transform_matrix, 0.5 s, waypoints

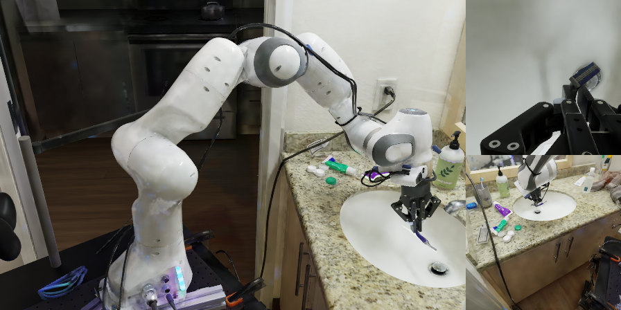R 659 -252 -32, 7 -19 -98, 84 -51 16, 12. Camera -323 -759 733, 50 72 -48, 82 -57 0
matrix: 0.533 0.843 0.073 0.659 0.838 -0.513 -0.190 -0.252 -0.122 0.162 -0.979 -0.032; gripper: 0.012

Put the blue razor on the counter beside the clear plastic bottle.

matrix: 0.531 0.845 0.056 0.507 0.837 -0.513 -0.189 -0.304 -0.131 0.147 -0.980 0.058; gripper: 0.000
